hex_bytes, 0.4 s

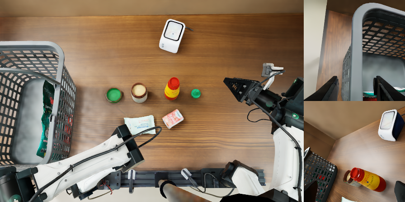R 260 651 275, -71 26 66, 58 75 32, 90. L -400 583 -26, -72 66 23, 0 -34 94, 36. Camera 908, 0 95 31, 100 0 0

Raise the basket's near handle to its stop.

8008008008008008002188357F786965C788655A60
